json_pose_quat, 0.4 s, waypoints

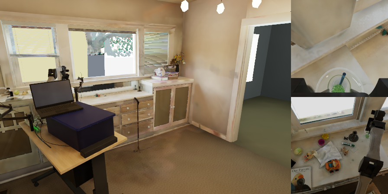R 406 -454 116, 43 -48 -76, -75 -67 0, 41. Camera -2247 705 617, 64 -72 -27, -75 -67 0
{"arm": {"position": [0.406, -0.454, 0.116], "rotation": [0.142, 0.857, -0.383, 0.313], "gripper": 0.041}}

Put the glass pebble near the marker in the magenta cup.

{"arm": {"position": [0.411, -0.449, 0.185], "rotation": [0.168, 0.830, -0.391, 0.362]}}
